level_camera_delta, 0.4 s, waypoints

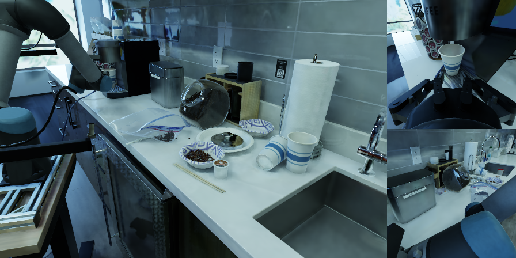R -539 335 1516, 8 50 86, 99 1 -10, 45. Camera 460, 0 40 92, 100 -1 0

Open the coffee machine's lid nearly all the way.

R499474486500500500474
